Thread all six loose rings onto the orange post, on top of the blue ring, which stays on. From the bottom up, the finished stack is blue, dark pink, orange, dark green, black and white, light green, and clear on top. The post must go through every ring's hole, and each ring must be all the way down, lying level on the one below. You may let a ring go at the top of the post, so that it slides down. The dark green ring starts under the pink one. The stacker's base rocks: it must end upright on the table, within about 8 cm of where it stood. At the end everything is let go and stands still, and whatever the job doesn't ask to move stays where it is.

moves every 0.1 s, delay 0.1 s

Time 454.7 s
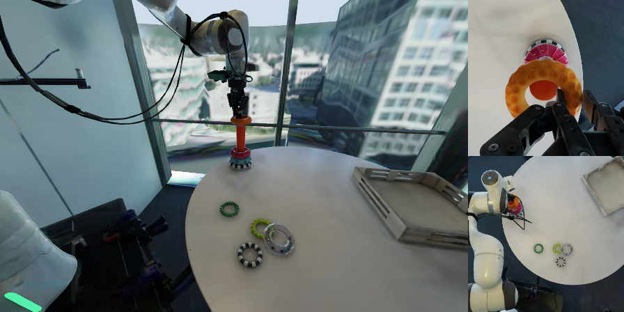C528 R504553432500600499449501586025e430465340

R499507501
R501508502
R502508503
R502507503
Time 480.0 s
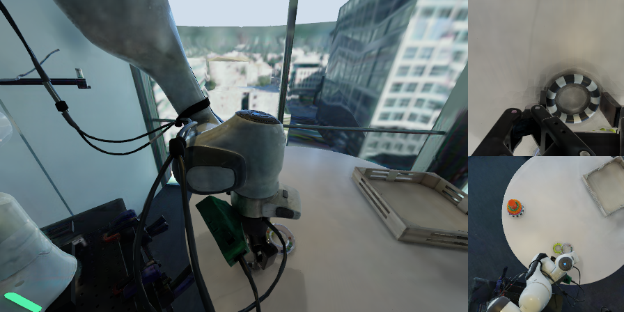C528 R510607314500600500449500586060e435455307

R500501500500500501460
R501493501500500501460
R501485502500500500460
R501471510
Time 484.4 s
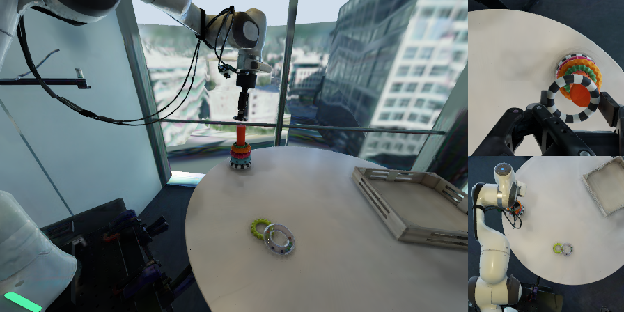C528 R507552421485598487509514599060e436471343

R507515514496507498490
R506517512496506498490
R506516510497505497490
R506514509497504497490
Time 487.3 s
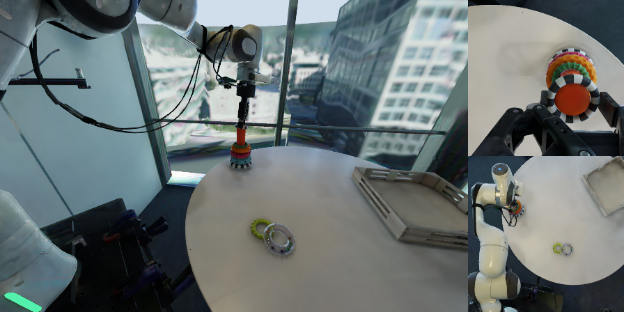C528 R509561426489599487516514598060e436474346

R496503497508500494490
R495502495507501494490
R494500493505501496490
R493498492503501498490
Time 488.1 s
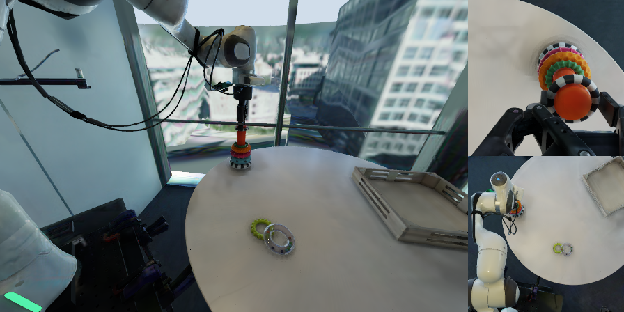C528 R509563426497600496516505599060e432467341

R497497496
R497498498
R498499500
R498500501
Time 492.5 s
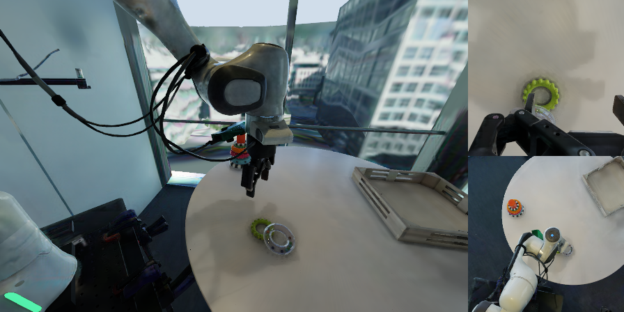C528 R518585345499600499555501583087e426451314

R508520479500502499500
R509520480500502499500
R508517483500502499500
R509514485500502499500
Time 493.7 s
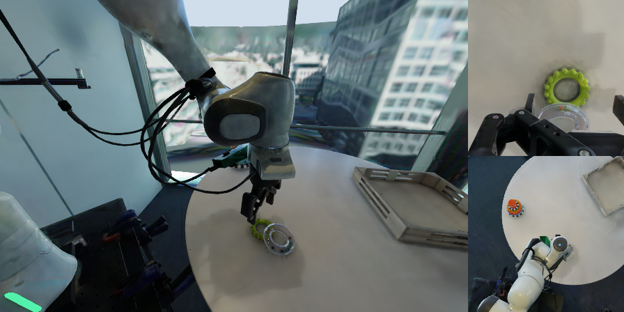C528 R519595335499600500564500577087e431454314

R508505494
R508503496
R508502498
R507502498
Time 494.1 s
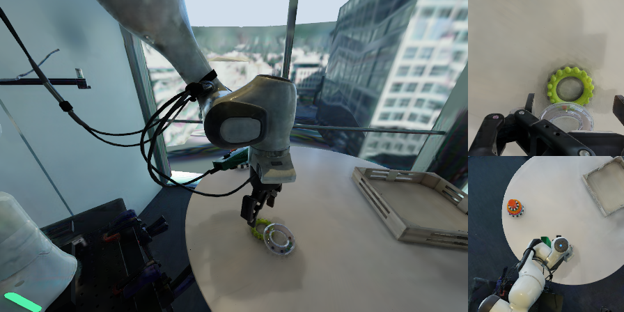C528 R519596334499600500565500576087e432454314

R507502499
R506501499
R505501501
R503500501
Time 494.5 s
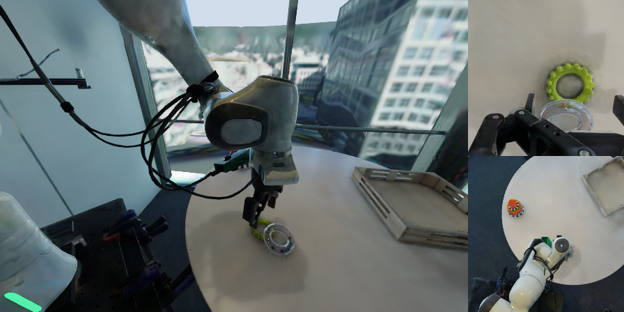C528 R520596333500600500563500577087e432454314

R501500502
hold
hold
hold
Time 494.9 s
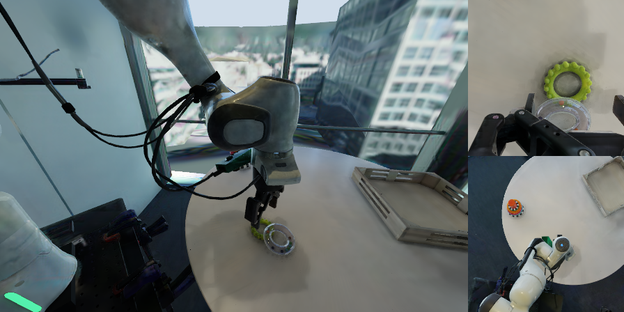C528 R521596333500600500563500578087e433455314

hold
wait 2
R499508499500502500500
R499515499
R499516499500503500500
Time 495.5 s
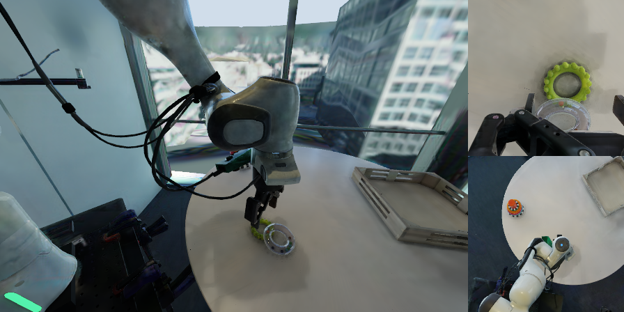C528 R521597333499600500564500577087e433455315

R500518500500503499500
R501517500500503499500
R502516501500503499500
R502513502500503499500
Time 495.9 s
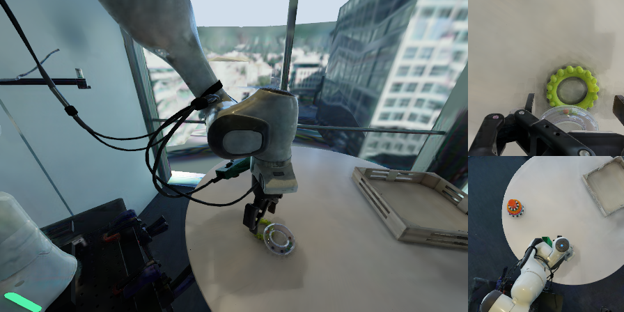C528 R520602333499600500565501576087e436457316

R502511502500503499500
R503510503500503498500
R503510503500503498500
R503508503500503499500
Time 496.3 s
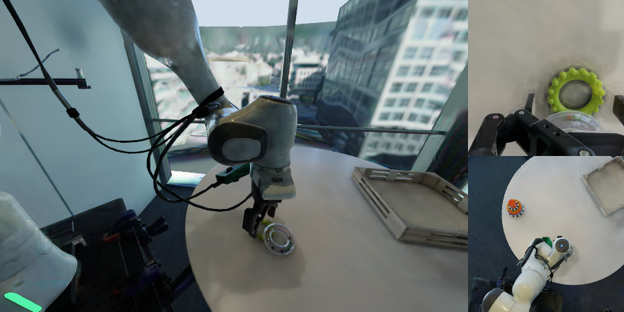C528 R520605332499600500566501575087e437459316

R502507503500503499500
R502506503500503499500
R502504503500503499500
R502503504
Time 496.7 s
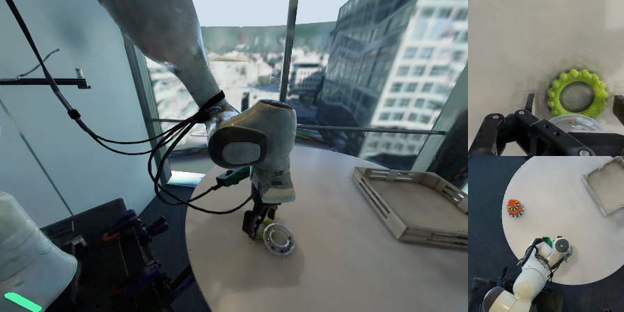C528 R520607332499600500566501575087e438459317

R503502504
R503502504
R502502504
R501502503
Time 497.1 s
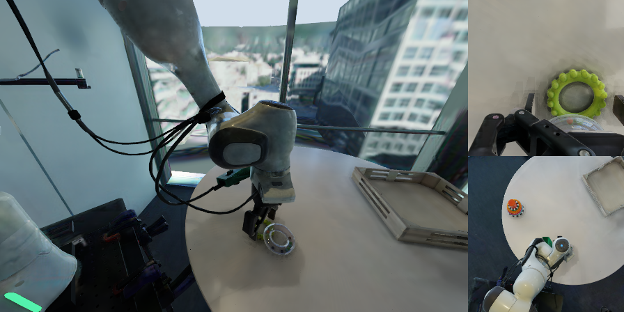C528 R521607333499600500567501574087e439460317

R501501502
hold
hold
hold
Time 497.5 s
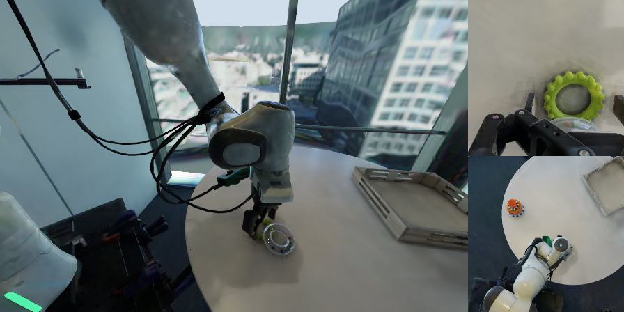C528 R521607333500600500568500573087e439460317

hold
R500500499500499500460
R500500499500499500460
R500500499500499500460
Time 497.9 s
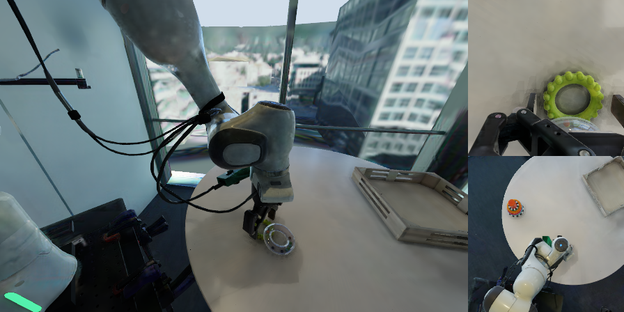C528 R521607333500600500568500573073e439460317

R500500498500499500460
R500500498500499500460
R499500498500499500460
R496500502500499500460
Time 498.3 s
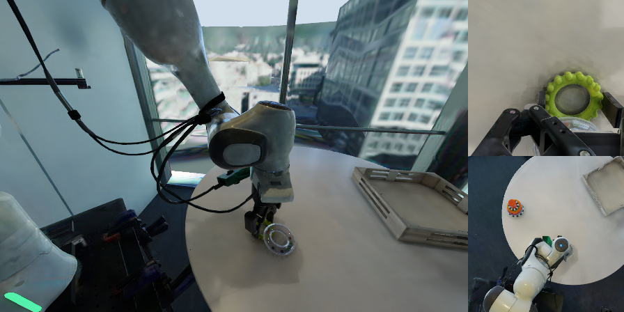C528 R521607333500600500568500573065e439460317

R493499505
R489498509
R485497513
R480496517
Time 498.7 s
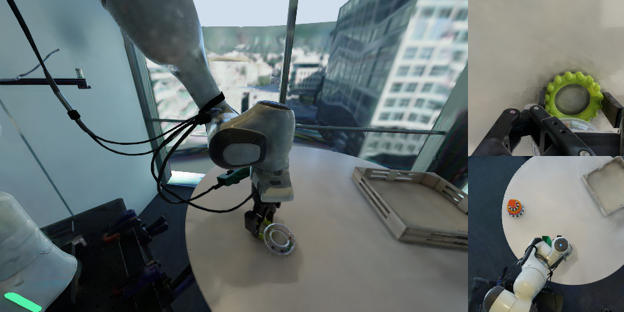C528 R521607335500600500567500574065e439460318

R476494519
R477483520
R479472519
R483457523
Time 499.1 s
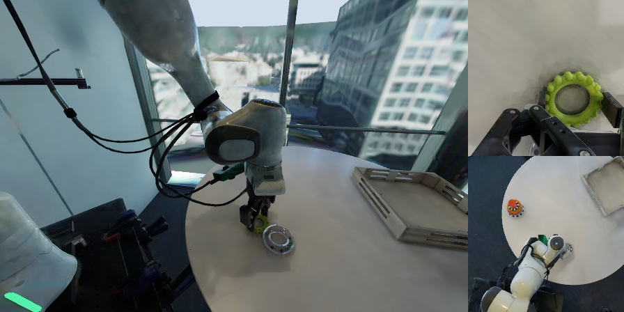C528 R517606341500600500567500575065e436458318

R485446526
R485438533499500501490
R486434539499497502490
R487435546498493504490
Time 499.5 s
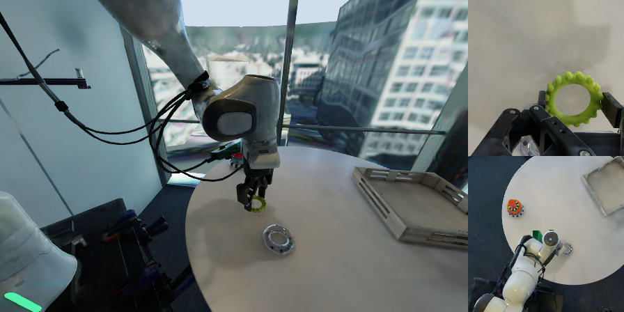C528 R516591350501600500565499576065e429453318

R489439550497490505490
R490444555497488505490
R492449557497487505490
R492454560497486506490
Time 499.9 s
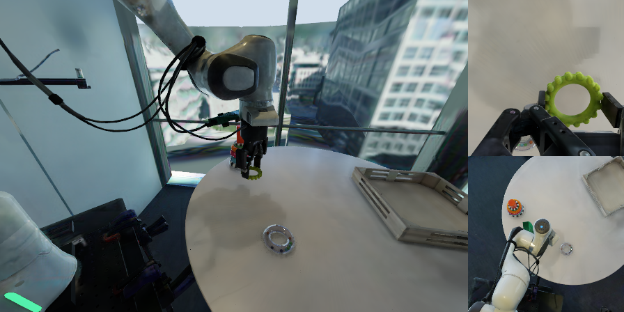C528 R514574367498600499555502583065e423451318

R493457561496485506490
R495465556496486506490
R497474552497487505490
R499480547497487505490
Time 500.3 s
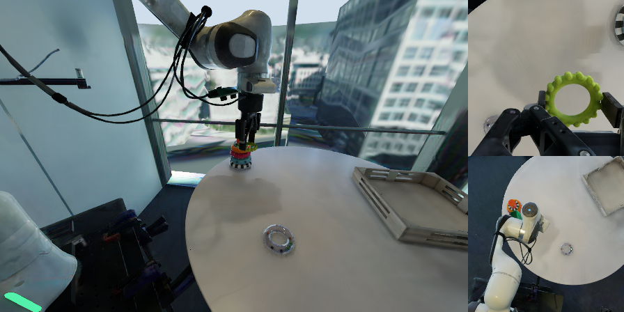C528 R511561384495600496544506590065e423452322

R500489533497490505490
R500490533497490505490
R499489537497490505490
R498486544497488505490
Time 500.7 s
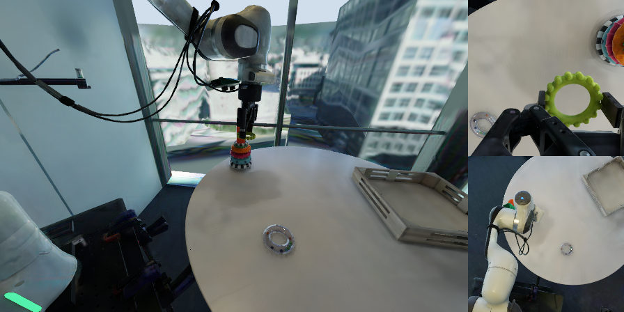C528 R511557394492599494536509593065e426455326

R497488536498490504490
R497490539498490503490
R497491541497489504490
R496490545497488504490
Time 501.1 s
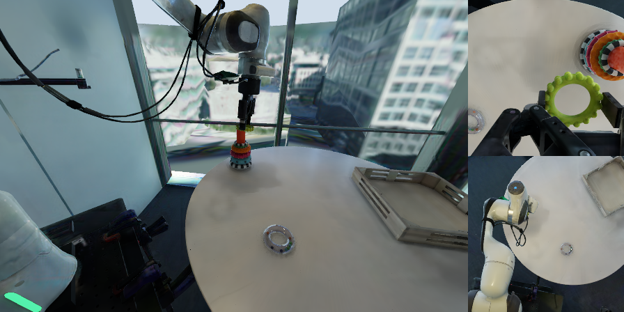C528 R510554405490599492528510595065e429459332

R497493537498490504490
R497497536498490504490
R498500532497489504490
R498500531497489504490
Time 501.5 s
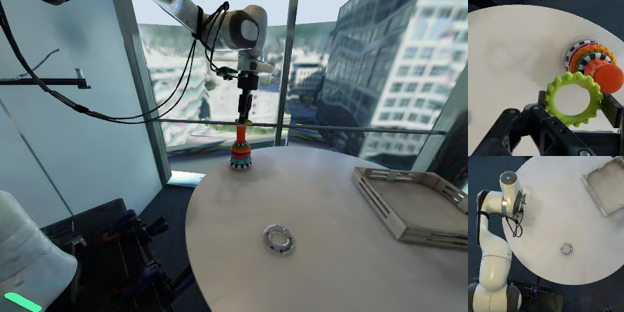C528 R510552414489599490520512597065e432465337

R497501529497490503490
R497503525498490503490
R496504521498490503490
R496504517498491503490
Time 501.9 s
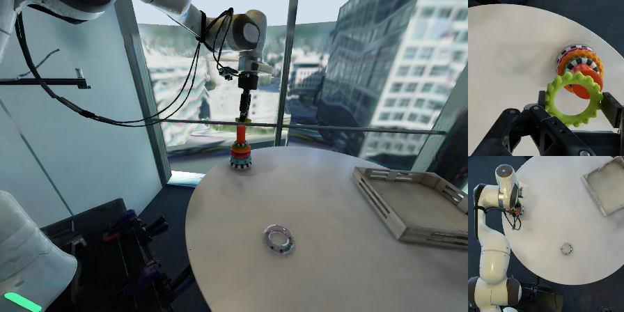C528 R510553421488598488513514598065e436471342

R495504515498491503490
R495504514498492503490
R494505512498493502490
R494506511498494502490
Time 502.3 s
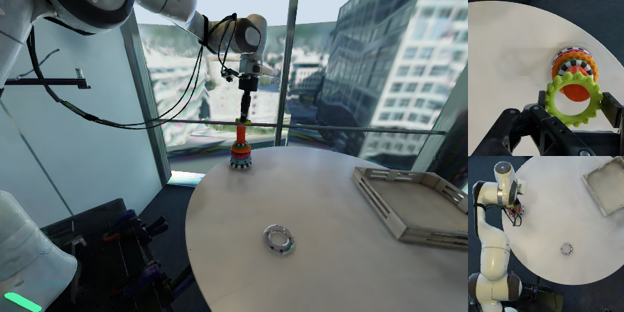C528 R510555423486598487508514599065e438475345

R493505509498495502490
R493502507498496501490
R493500506499496501490
R493498505499496501490
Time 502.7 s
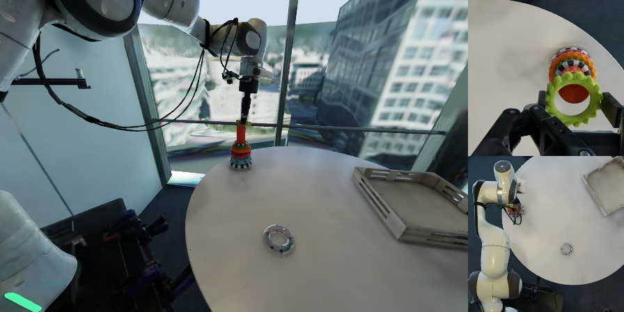C528 R510557424486598486507515599065e438477346

R493497505499496501490
R492498505499496501490
R493499504499497501490
R496500503
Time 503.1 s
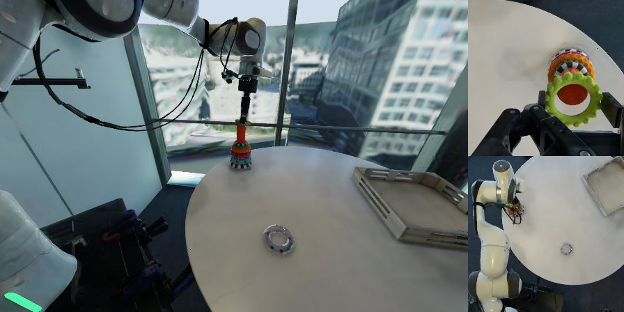C528 R509556426486598485504515599065e438477347

hold
hold
R502500498
hold
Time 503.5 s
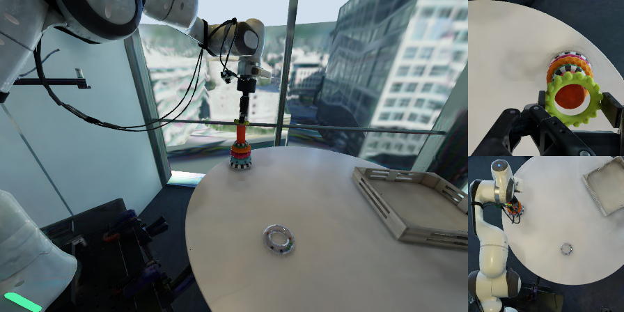C528 R509556426486598485503516599065e438478347

hold
hold
R498500501
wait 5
R498503500
R496507500
R494508497
R493509495
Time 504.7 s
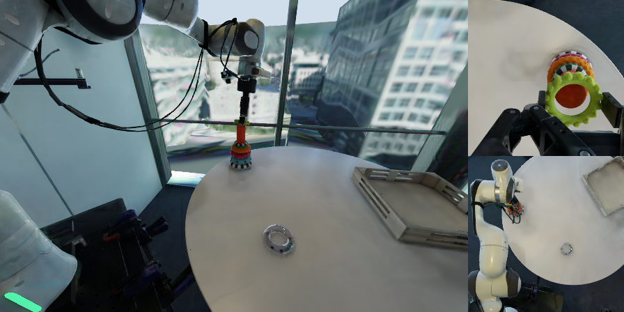C528 R508557425486598484503516599065e438478347

R493509495
R494507495
R495505496503501497490
R496504497505501496490
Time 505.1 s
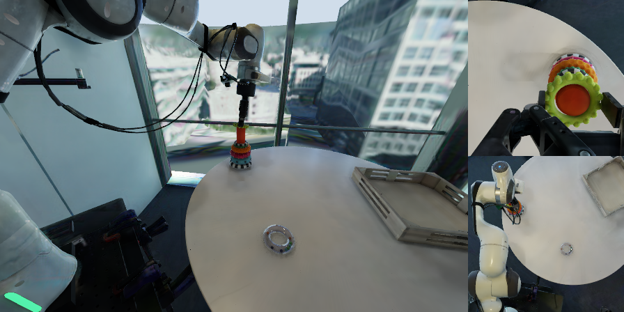C528 R508560425486598484502517599065e437477347

R496504498507501494490
R497504498508501493490
R496503497508501492490
R495503496508501492490
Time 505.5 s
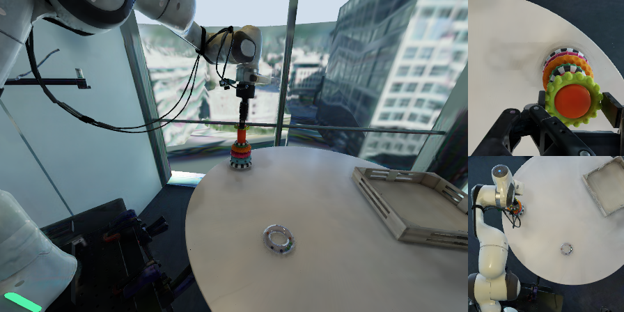C528 R509562427492599491503510599065e435473345

R494501494506501494490
R493499493504501497490
R493498493503501498490
R494497495
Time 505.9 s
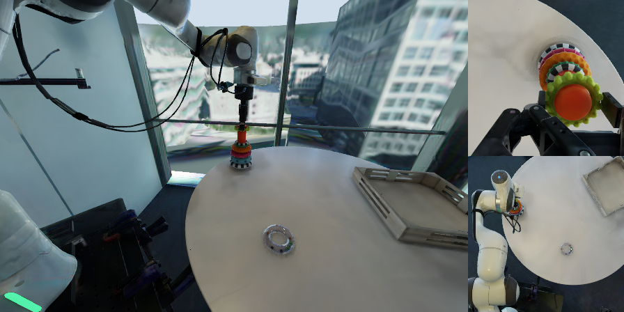C528 R509563426495600494503506600065e433469342

R494498496
R495498497
R495499497
R496500497
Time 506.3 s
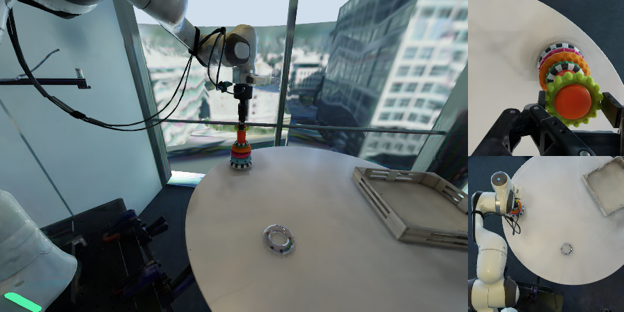C528 R508562426497600496504504600065e432467341

R497501498
R498501500
hold
R499501502
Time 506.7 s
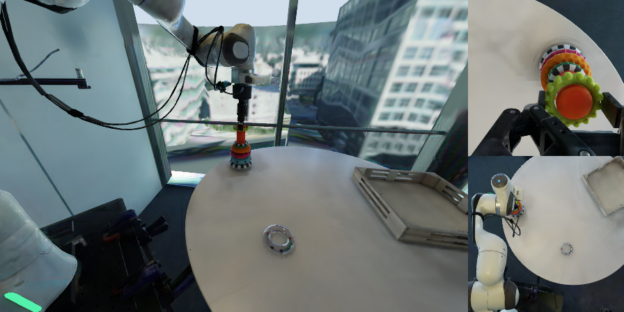C528 R508562425497600496504504600065e431466340

hold
hold
hold
hold
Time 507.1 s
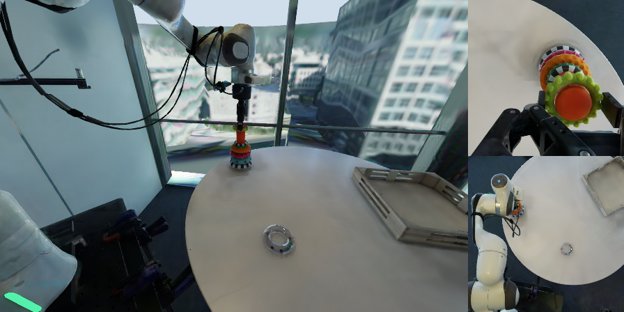C528 R507562425496600497504503600065e431466340

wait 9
R502500501499500500522
R502501501499500500522
R502491498499500500522
R503482494499500500515
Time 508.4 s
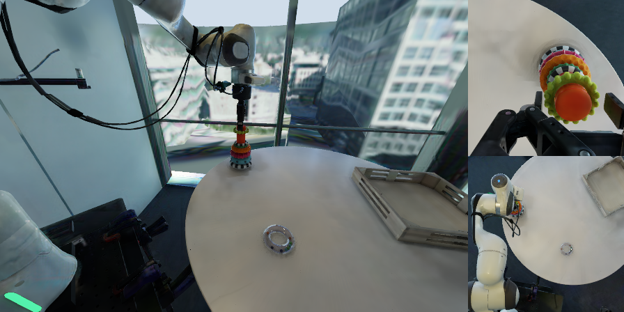C528 R507562425496600497505503600081e431466340

R505475481499500500506
R507472468
R505475465
R504482456
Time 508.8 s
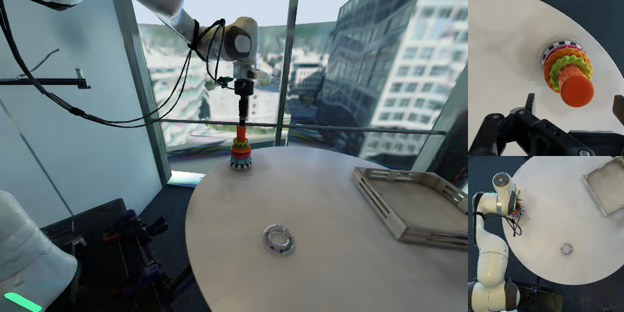C528 R511556421497600497507503600087e431464338

R502491450499497500500
R501496445499496500500
R501502443500496500500
R502505444501496499500
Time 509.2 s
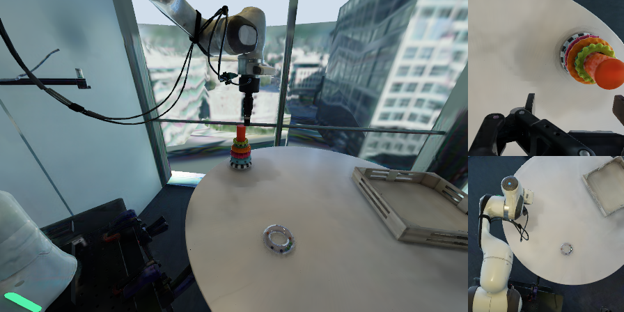C528 R514555409496600496507505600087e430460332

R501507445501497499500
R500510447502497499500
R500511448502497499500
R500512449502497499500
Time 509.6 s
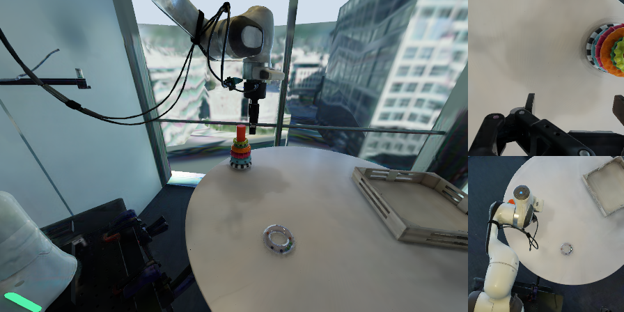C528 R518559394497600496507505600087e429457327

R500513449502497499500
R500514450503497499500
R500514451503497499500
R500515452503497499500
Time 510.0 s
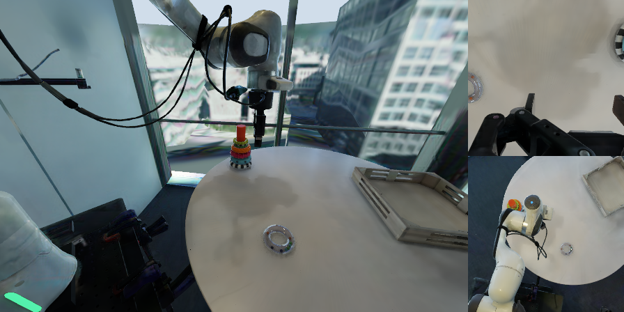C528 R521564380497600496507505600087e428455322

R499516453503497499500
R499517455503497499500
R499518456503497499500
R500518456503497499500
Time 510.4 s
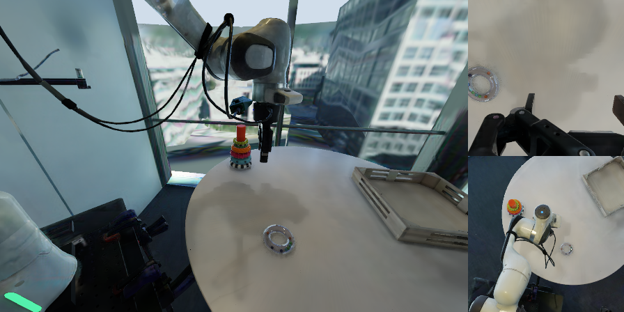C528 R524571367498600496506504600087e428454319

R500518457503498499500
R500519457503498499500
R501521458503498499500
R502523459503497499500
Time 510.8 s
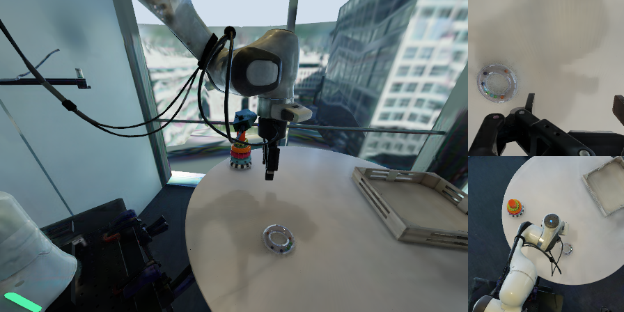C528 R526577355498600497507504600087e430454317

R503526461503497499500
R504529462503497499500
R504531463503498499500
R504534466503498499500
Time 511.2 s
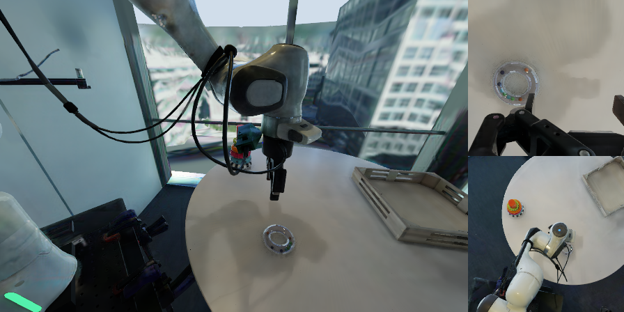C528 R528586343499600498506502600087e433455315

R504533470502498499500
R503529476502498499500
R502525483502497499500
R501521487502497499500
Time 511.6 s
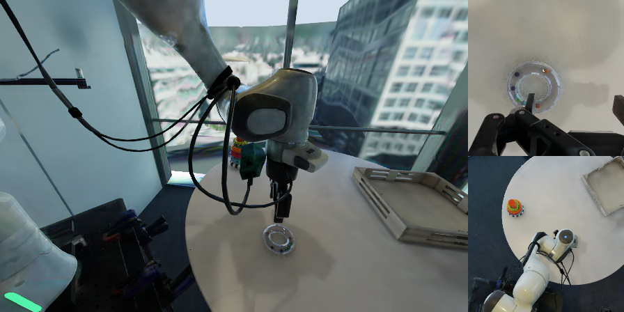C528 R530595336499600499506501600087e438458314

R501518490501498499500
R500514492
R500512493
R500510494501498499500
